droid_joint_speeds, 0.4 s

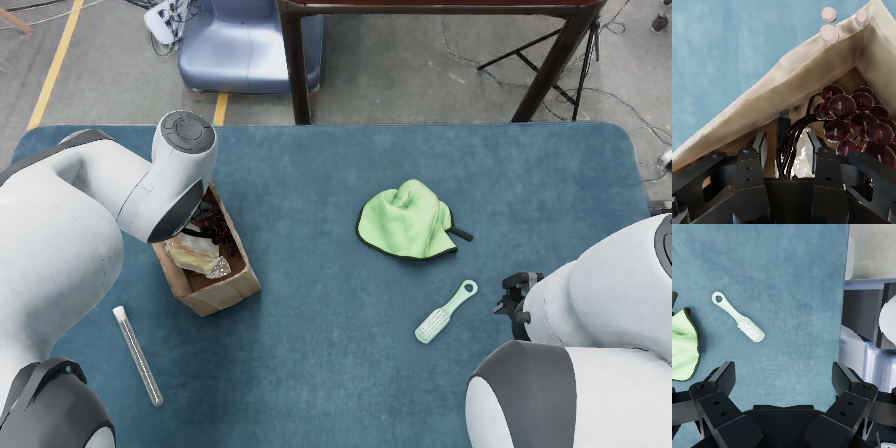R joints 0 -40 -1 -154 1 112 45, 324 -252 305, -2 2 -100, -100 2 3, 85. L joints -17 28 15 -117 26 143 -63, 604 281 88, 6 38 -92, -11 -92 -38, 35. Camera 252 -38 876, 39 0 -92, 1 -100 0

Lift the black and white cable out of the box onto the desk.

[0.00, 0.00, 0.00, 0.00, 0.00, 0.00, 0.00, 0.00, 0.00, 0.00, 0.00, 0.00, 0.00, 0.01, 0.00, 1.00]
